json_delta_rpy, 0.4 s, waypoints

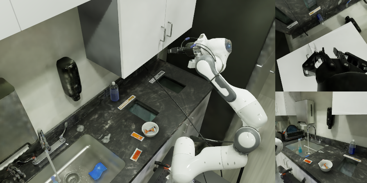R 331 -418 593, 88 -5 -47, 27 87 42, 46. Camera -178 678 1419, 41 -59 -70, -82 -57 0

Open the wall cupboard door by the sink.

{"arm": {"position": {"x": 58.5, "y": -106.2, "z": 56.6}, "rotation": {"roll": -23.3, "pitch": 8.8, "yaw": 5.1}}}
